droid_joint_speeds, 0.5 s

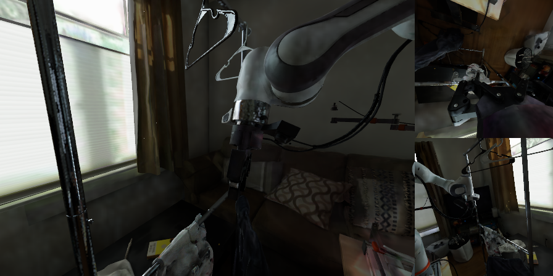R joints 15 -21 4 -142 21 125 -7, 406 204 603, 0 29 -96, -23 93 28, 89. Camera 260 510 802, 60 -78 -18, -80 -60 -1

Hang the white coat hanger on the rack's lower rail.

[-0.18, -0.44, -0.06, 0.16, -0.20, -0.37, 0.16, 0.00]
